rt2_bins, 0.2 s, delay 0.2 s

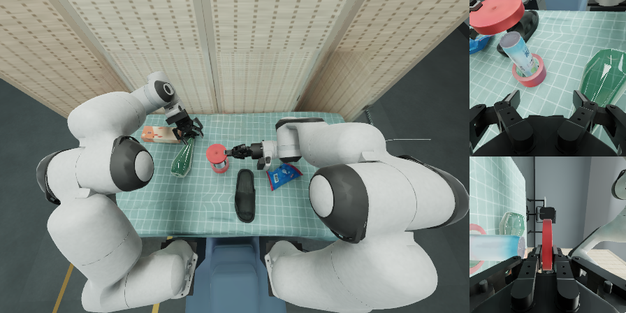R 446 15 200, -7 100 -2, -2 2 100, 15. L 546 194 143, -56 -40 -73, -37 90 -21, 80. Camera 150 -21 876, 38 1 -92, 1 -100 -1

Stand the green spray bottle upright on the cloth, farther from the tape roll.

0 127 128 128 128 128 128 254 137 139 127 142 104 100 14
